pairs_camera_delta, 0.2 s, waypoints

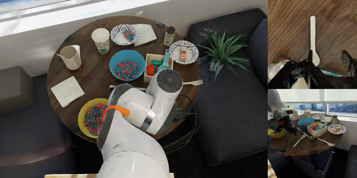R 71 66 839, -6 26 96, -98 15 -11, 56. Camera 861, 0 -45 -89

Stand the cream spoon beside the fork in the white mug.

position x=+18 y=+6 z=-6 rotation rx=+1.9 ry=+0.3 rz=-0.1 grip=+1
